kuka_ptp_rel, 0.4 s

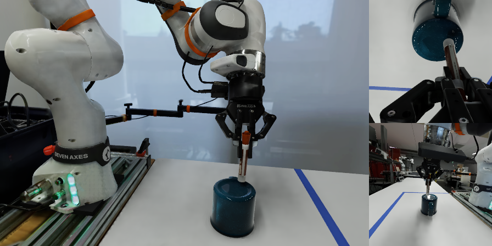R joints -19 -15 32 -156 -24 137 117, 381 9 178, 4 -40 -92, 100 8 1, 17. Camera 331 -485 385, -16 95 -28, 99 17 1

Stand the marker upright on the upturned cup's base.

PTP_REL {A1 -0.13, A2 0.03, A3 0.06, A4 -0.06, A5 -0.17, A6 0.29, A7 -0.11}
GRIP(0.2)
